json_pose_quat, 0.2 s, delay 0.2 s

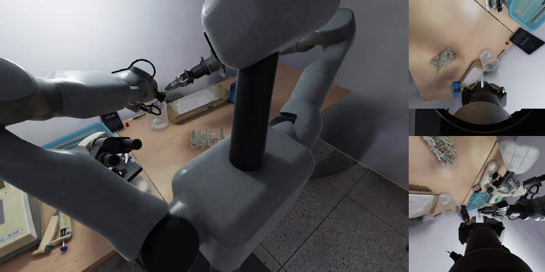R 518 -145 277, 42 80 -42, -49 59 63, 27. L 520 -112 252, 50 -58 -64, 85 46 25, 10. Camera -160 258 733, 54 -49 -69, -67 -74 0
{"right": {"position": [0.518, -0.145, 0.277], "rotation": [0.320, -0.131, 0.833, 0.431], "gripper": 0.027}, "left": {"position": [0.520, -0.112, 0.252], "rotation": [0.409, 0.509, 0.749, -0.112], "gripper": 0.010}}

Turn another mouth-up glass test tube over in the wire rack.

{"right": {"rotation": [0.319, -0.130, 0.833, 0.432], "gripper": 0.028}, "left": {"position": [0.518, -0.112, 0.250], "rotation": [0.324, 0.164, 0.892, -0.270], "gripper": 0.000}}
